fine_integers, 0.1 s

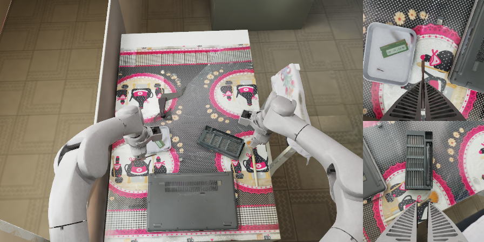R 586 -275 123, 10 5 -99, 90 -44 7, 22. L 563 181 55, 0 0 -100, -96 -30 0, 4. Camera 36 6 1309, 49 1 -87, -2 -100 -2
58645,-27463,12323,26474,16637,1774,2153,56268,18107,5521,-25266,18625,-5,362

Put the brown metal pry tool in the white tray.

58642,-27452,12326,26472,16632,1769,2090,57195,17865,5659,-25147,18612,-212,0
